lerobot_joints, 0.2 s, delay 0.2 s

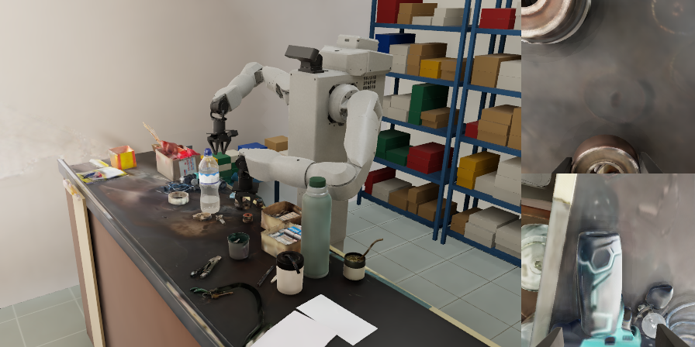R joints -70 -103 83 137 -7 -18 64, 324 -361 177, 13 20 -97, 96 21 17, 49. L joints 63 38 -86 -114 -9 33 78, 403 -13 57, -13 -17 -98, -75 66 -1, 34. Camera 1366 1490 844, -53 -77 -34, -82 57 0
{"right_j1.pos": -70.5, "right_j2.pos": -103.2, "right_j3.pos": 83.3, "right_j4.pos": 136.9, "right_j5.pos": -7.4, "right_j6.pos": -17.6, "right_j7.pos": 64.4, "right_grip.pos": 55, "left_j1.pos": 62.9, "left_j2.pos": 38.3, "left_j3.pos": -85.7, "left_j4.pos": -113.9, "left_j5.pos": -8.7, "left_j6.pos": 32.9, "left_j7.pos": 78.0, "left_grip.pos": 38}

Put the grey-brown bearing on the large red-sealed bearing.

{"right_j1.pos": -70.5, "right_j2.pos": -103.2, "right_j3.pos": 83.3, "right_j4.pos": 136.9, "right_j5.pos": -7.4, "right_j6.pos": -17.6, "right_j7.pos": 64.4, "right_grip.pos": 56, "left_j1.pos": 65.9, "left_j2.pos": 42.3, "left_j3.pos": -84.4, "left_j4.pos": -115.1, "left_j5.pos": -7.9, "left_j6.pos": 31.3, "left_j7.pos": 80.7, "left_grip.pos": 0}
